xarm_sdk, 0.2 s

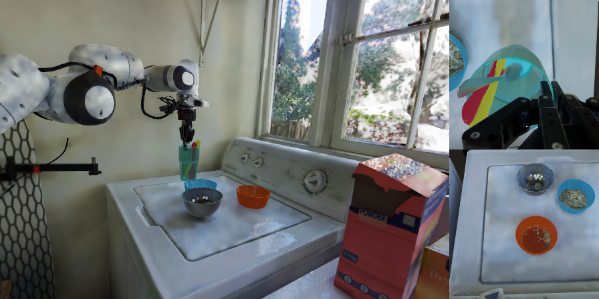R 657 387 161, 0 -2 -100, 11 99 -2, 4. Camera 252 -489 326, 56 81 -17, 83 -56 6
arm.set_servo_cartesian([656.7, 387.0, 160.6, -178.6, 0.1, 173.7])
arm.set_gripper_position(36)

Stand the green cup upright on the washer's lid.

arm.set_servo_cartesian([655.4, 387.0, 159.9, -179.0, -0.2, 173.6])
arm.set_gripper_position(4)
